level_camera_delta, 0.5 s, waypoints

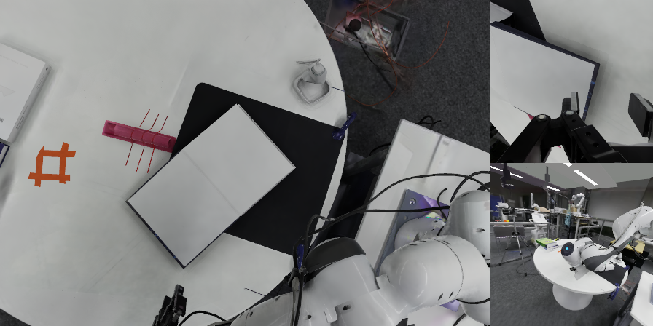R -157 1250 -184, 9 74 66, -55 59 -59, 49. Camera 1360, 1 99 11, 100 -1 0

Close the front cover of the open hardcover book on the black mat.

R490579532534462473501
